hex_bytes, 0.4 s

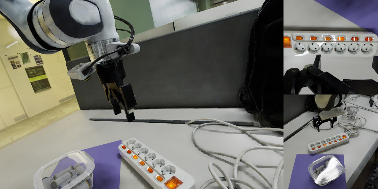R -93 174 445, 0 100 0, -54 0 84, 83. Camera 352, -6 25 97, 97 22 0

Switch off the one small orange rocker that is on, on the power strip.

800800800800800800010
